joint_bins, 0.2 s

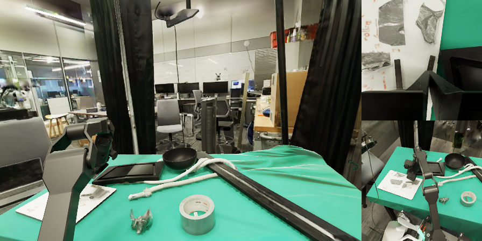R joints 42 140 131 -65 -23 -62, 351 407 51, -7 45 -89, 96 28 6, 0. Camera 5 -205 397, 85 48 -21, 48 -88 -5

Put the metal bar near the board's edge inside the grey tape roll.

129 128 127 130 132 134 46
